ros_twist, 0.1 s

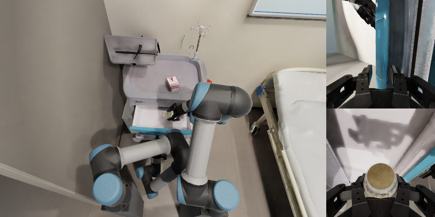R 555 -11 -58, 1 69 -73, -98 -15 -15, 48. L 425 66 -157, 76 0 65, 65 -1 -76, 34. Camera -119 31 1008, 57 0 -82, 4 -100 3

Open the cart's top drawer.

right_twist: {linear: {x: 0.011, y: 0.022, z: -0.014}, angular: {x: 0.02, y: 0.18, z: -0.18}}
right_gripper: {position: 0.008}
left_twist: {linear: {x: -0.029, y: 0.004, z: -0.010}, angular: {x: 0.00, y: 0.00, z: 0.00}}
left_gripper: {position: 0.034}
